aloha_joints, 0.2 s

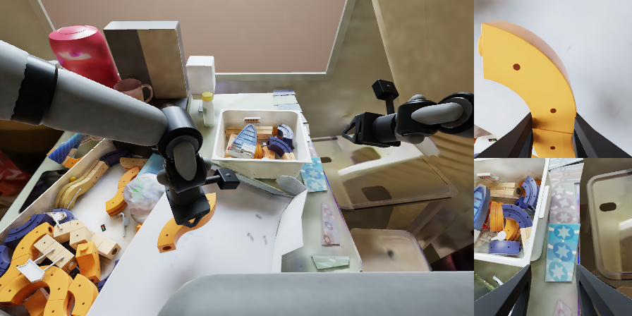R joints -87 60 -104 -96 115 5 6, 522 -241 224, 66 24 -71, 10 -97 -24, 41. L joints -92 45 -108 -113 75 52 -2, 333 161 145, 0 5 -100, -90 -44 -2, 32. Torso joints 709. Base. Camera 63 62 608, 70 -1 -71, -1 -100 1
[-1.600, 0.777, -1.892, -1.969, 1.302, 0.916, -0.027, 0.36, -1.525, 1.055, -1.818, -1.675, 2.000, 0.092, 0.097, 0.45, 0.709, 0.000, 0.000, 0.000]

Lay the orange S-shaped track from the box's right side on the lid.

[-1.596, 0.725, -1.883, -1.969, 1.266, 0.924, -0.047, 0.31, -1.525, 1.055, -1.818, -1.675, 2.000, 0.092, 0.097, 0.46, 0.709, 0.000, 0.000, -0.001]
